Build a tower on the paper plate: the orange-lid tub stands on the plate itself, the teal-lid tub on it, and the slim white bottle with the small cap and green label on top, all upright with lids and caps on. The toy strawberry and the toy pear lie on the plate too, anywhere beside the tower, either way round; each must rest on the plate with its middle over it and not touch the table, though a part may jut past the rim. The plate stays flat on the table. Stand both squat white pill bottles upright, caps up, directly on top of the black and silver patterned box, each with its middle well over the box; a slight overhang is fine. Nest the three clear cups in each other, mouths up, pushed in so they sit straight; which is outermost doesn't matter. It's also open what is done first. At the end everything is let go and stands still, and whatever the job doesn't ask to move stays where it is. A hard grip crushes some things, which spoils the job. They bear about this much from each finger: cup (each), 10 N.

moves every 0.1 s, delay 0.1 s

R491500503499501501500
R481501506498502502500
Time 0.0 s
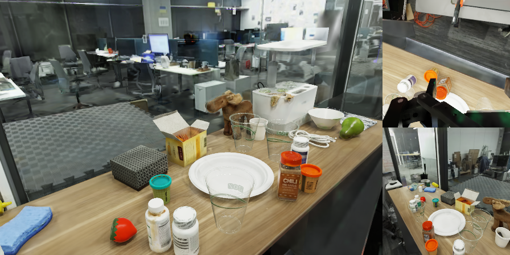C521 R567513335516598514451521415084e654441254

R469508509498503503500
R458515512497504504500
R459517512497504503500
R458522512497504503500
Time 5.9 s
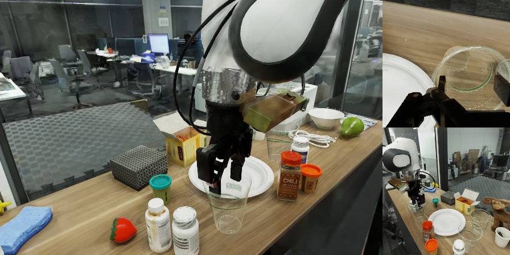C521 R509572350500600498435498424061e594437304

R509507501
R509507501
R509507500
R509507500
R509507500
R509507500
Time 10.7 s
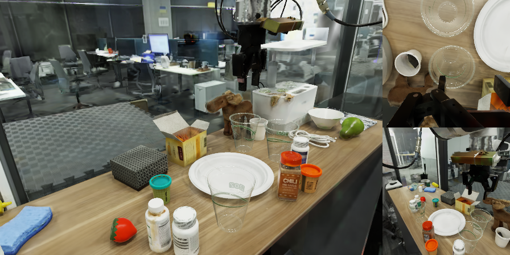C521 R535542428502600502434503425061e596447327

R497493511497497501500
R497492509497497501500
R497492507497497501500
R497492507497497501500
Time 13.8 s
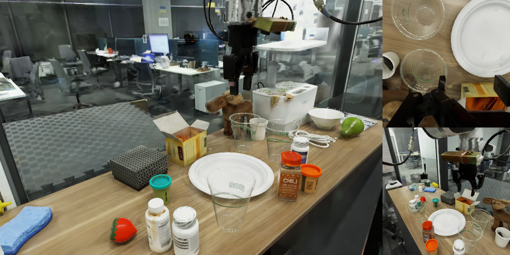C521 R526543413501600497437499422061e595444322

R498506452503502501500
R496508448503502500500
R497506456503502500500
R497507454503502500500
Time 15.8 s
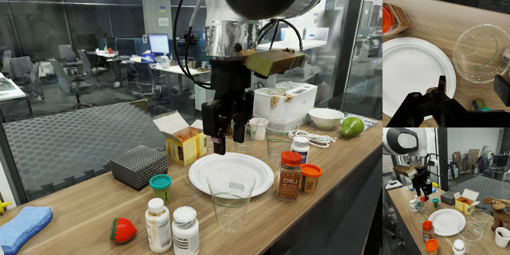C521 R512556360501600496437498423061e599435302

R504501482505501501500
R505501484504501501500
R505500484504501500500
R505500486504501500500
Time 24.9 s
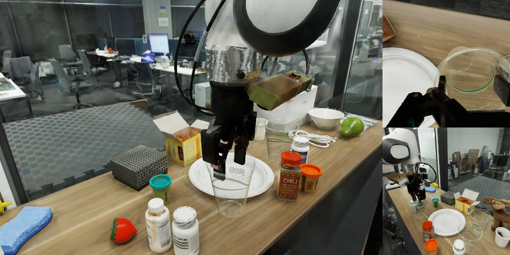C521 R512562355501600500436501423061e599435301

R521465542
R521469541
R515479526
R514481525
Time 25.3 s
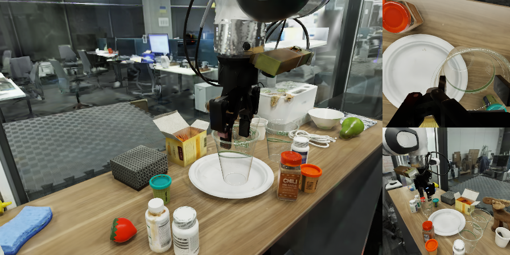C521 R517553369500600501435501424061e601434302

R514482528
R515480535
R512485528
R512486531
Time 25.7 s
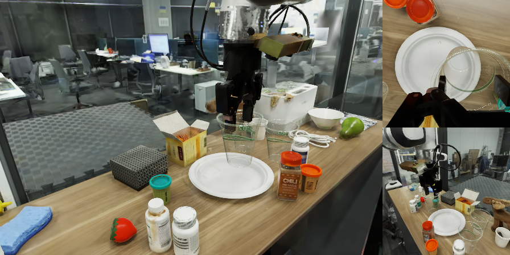C521 R520548378500600501436501423061e602434304

R511488533
R512487539
R509491531
R510492534
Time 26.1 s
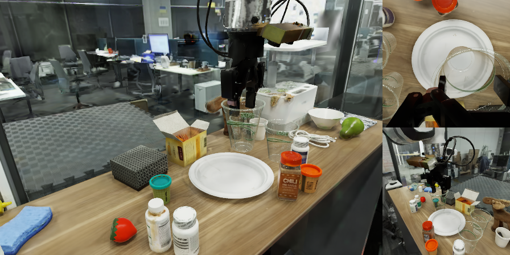C521 R523545386500600501436501423061e602435306

R510492536
R512490541
R509492532
R509492534
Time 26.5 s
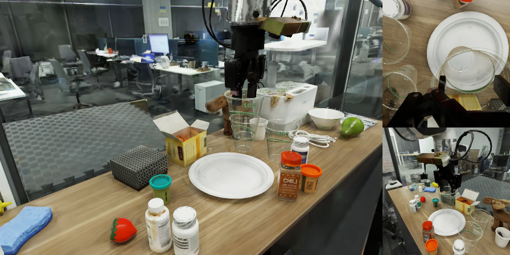C521 R526542398500600501436501423061e601437311

R509493537
R510492543
R508494534
R509496536
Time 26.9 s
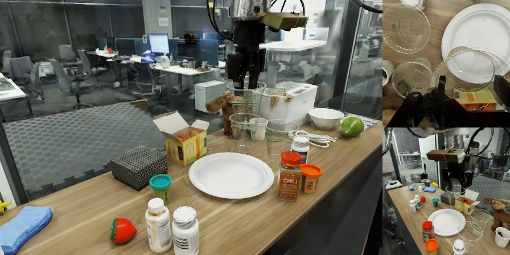C521 R529539409501600501436501423061e599440315

R509497539
R510496542
R508497535
R507499533
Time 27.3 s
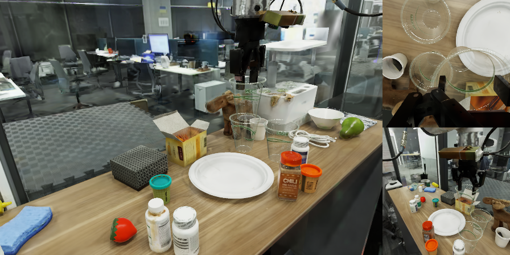C521 R531538419501600501436502423061e597443321

R506501529
R505501527
R505501522
R505502519
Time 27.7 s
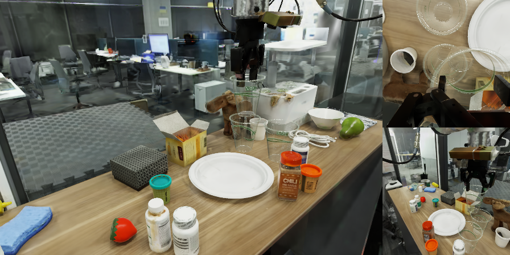C521 R533539427501600501436501423061e595446326

R504502516
R504502514
R504502513
R504501511
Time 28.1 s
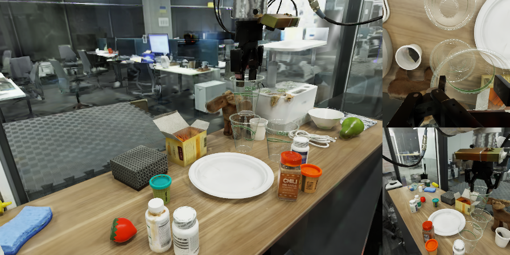C521 R533540431501600501436502423061e594449329

R504502510
R504503510
R504503508
R504501506
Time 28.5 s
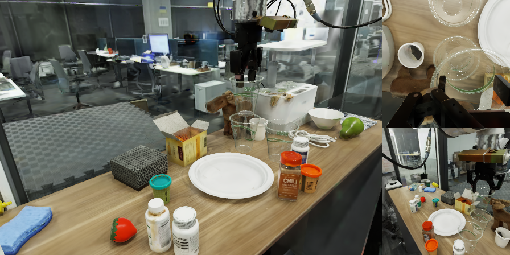C521 R533541433501600501436502423061e594450330

R504500504
R504498503
R504498502
R504498502
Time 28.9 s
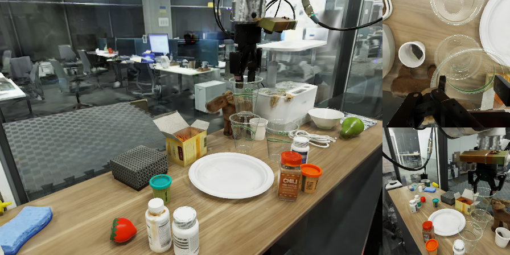C521 R533542433501600501436501423061e593451331

R504499501
R502500501
hold
hold
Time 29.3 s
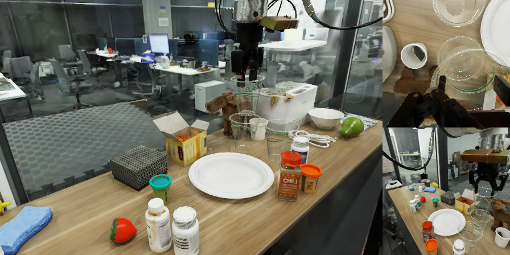C521 R534541434501600500435501424061e594451331

hold
hold
hold
hold
hold
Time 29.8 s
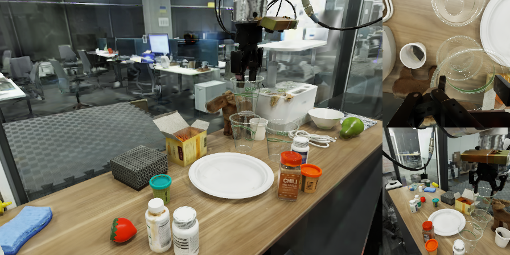C521 R534541434501600500436501423061e593452332

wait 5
R500514502
R500529504
R499543504
R499551505
R499552503
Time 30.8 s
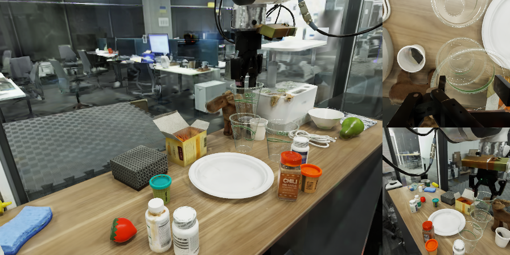C521 R534550435502600499436500424061e592454334

R499545502
R500536501
R500522500
R500517500
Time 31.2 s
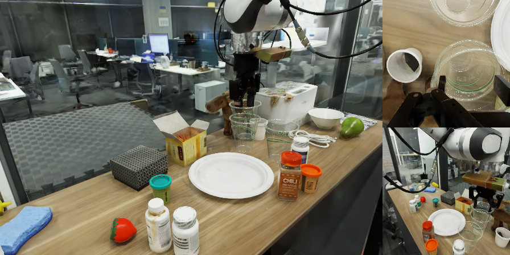C521 R534563435502600498436500424061e590458337

R500514499
R500514499
R500513499
R501513499
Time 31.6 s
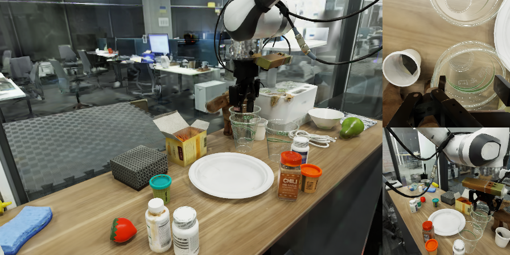C521 R534565435502600498436500424061e590459338

R501512499
R501511498
R501510498
R501510497
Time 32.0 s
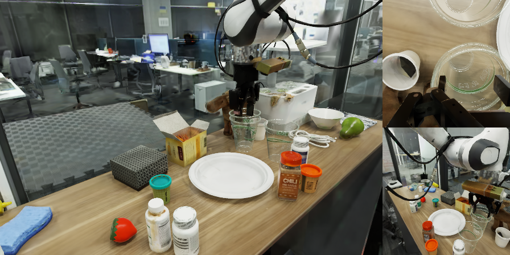C521 R534569435502600498436500424061e590460338

R501508497
R501507497
R501506498
R501504498
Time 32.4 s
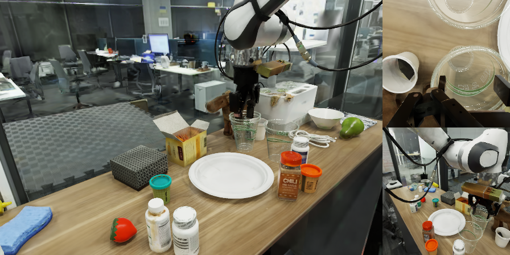C521 R534570435502600498436500424061e590460339

R501504498
R501503498
R501503498
R501503498
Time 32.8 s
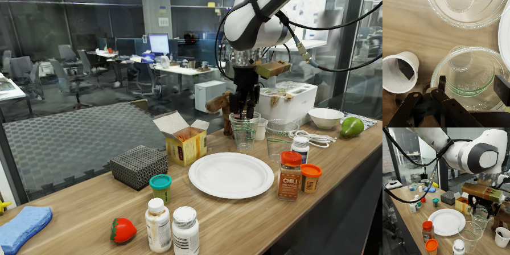C521 R534570435502600499436500424061e590460339

R502502496
R502502496
R502502496
R502502497
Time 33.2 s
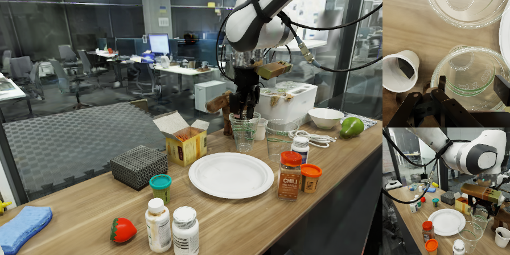C521 R534570435501600501436501424061e590459338

R501502497
R501502498
R500502499
hold
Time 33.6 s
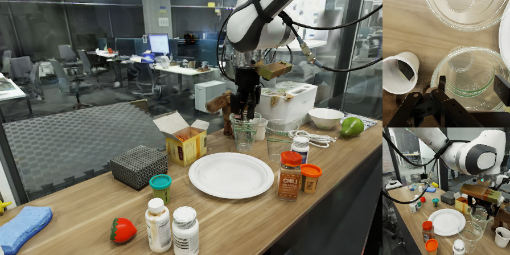C521 R534570434501600501436501424061e590459338

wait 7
R500501499499500500494
R500501499499500500494
R500501499499500500494
hold
R498495504
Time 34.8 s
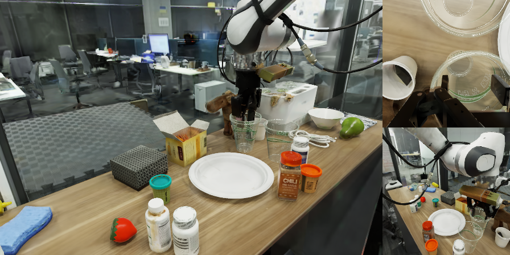C521 R535573433501600499436500424055e590459338

R497493506
R497493506
R498493505
R499495504
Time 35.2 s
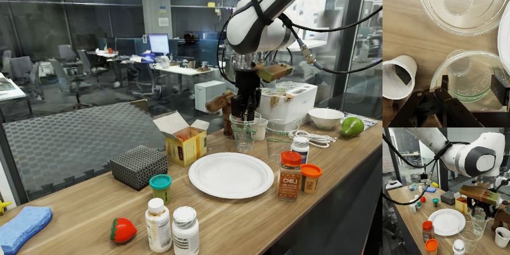C521 R534572434501600500435500424055e590459338

R500497502
R500500500
R500500500
hold
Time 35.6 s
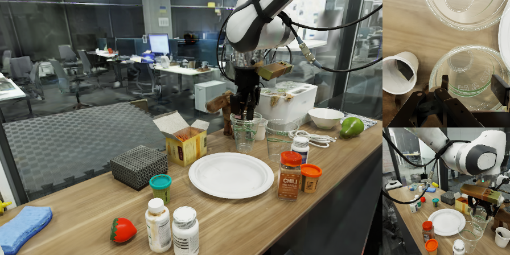C521 R534571434500600500435500424055e590459338

hold
hold
R500492500
R501482499
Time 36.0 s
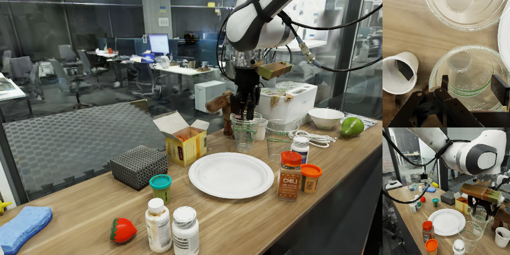C521 R534570434501600500436500424055e590459338

R511472491500503500500
R523465482500506500500
R534466473500508500507
R542471465500510500507
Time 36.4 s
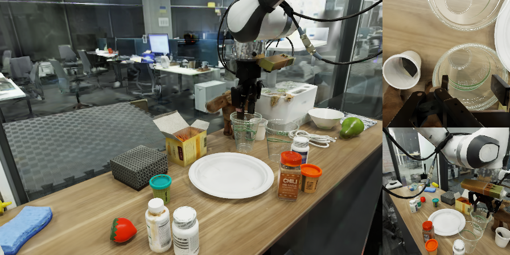C521 R537563434500600500434500425057e593455335

R543477461500510499500
R533486466501508499500
R529491469501509500500
R525495473502509500500
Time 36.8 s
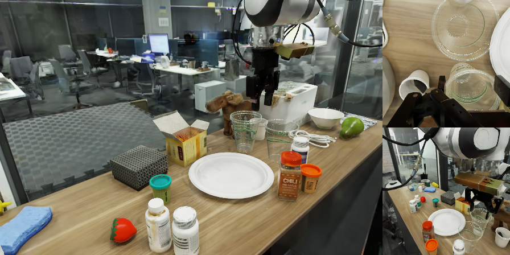C521 R545557427501600498430499429062e598448329

R523497477502509500500
R520498481503508500500
R517498484503508501500
R515499486503508501500
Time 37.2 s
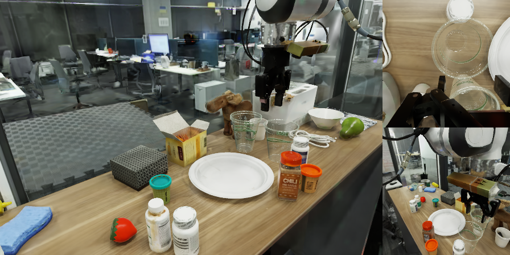C521 R551556422501600497426499433062e601444324

R514500487503508501500
R513500488503508500500
R511500490503507500500
R510501491503508500500
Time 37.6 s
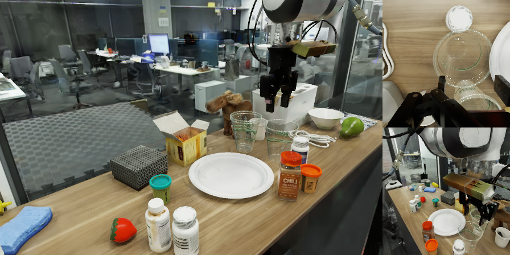C521 R554556420501600497422499437062e602442322

R510503491503508500500
R509502493503507500500
R507501494503505500500
R505500495503504501500
